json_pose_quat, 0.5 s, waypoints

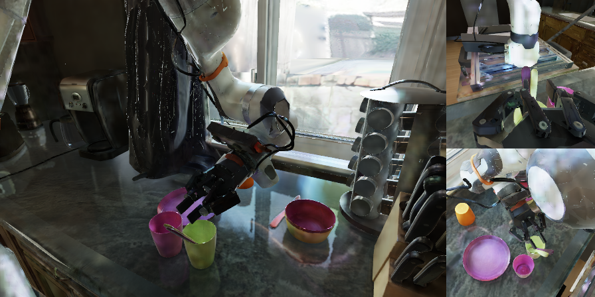R 289 -99 145, -88 33 -35, 35 94 0, 37. Camera -12 -356 457, 80 45 -41, 47 -88 -4
{"arm": {"position": [0.289, -0.099, 0.145], "rotation": [0.562, -0.147, -0.807, -0.102], "gripper": 0.037}}

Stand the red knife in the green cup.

{"arm": {"position": [0.355, -0.128, 0.171], "rotation": [0.500, -0.322, -0.804, 0.005]}}
